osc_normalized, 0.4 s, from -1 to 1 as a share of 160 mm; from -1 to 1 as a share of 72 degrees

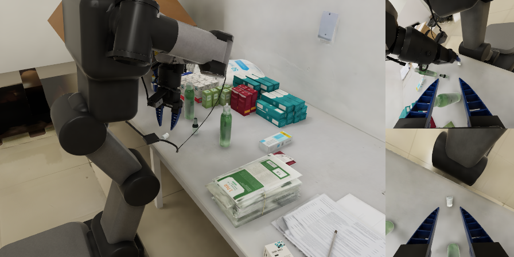R 177 25 60, -18 -10 -98, -45 89 0, 51. L 240 155 195, -32 -78 -53, -55 61 -57, 49. Camera -270 -960 708, 42 74 -53, 87 -50 0

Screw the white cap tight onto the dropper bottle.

[-0.041, -0.024, -0.175, 0.002, -0.002, -0.012, 0.03, 0.000, 0.000, 0.000, 0.000, 0.000, 0.000, 0.03]
